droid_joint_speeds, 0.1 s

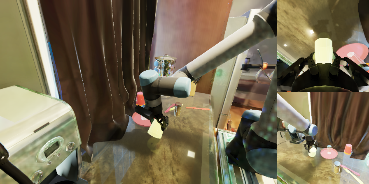R joints -180 -86 128 -126 -106 -69, 396 68 79, -10 -28 -96, 94 -33 0, 62. Camera 213 622 504, 44 -81 -39, -88 -48 1

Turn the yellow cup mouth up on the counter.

[-0.31, -0.14, 0.12, -0.19, 0.63, -0.20, 0.74]
